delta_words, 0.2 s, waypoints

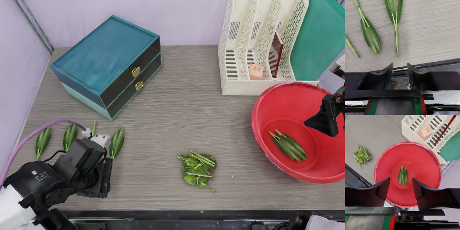R 367 489 285, -47 68 57, 77 1 63, 71. L -218 640 139, 9 93 36, 99 -4 -16, 41. Camera 707, -1 86 50, 100 2 0

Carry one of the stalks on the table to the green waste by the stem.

R right 0 open 1 L left 8 up 3 away 8 tipaway 3 ccw 3 tipleft 2 close 1
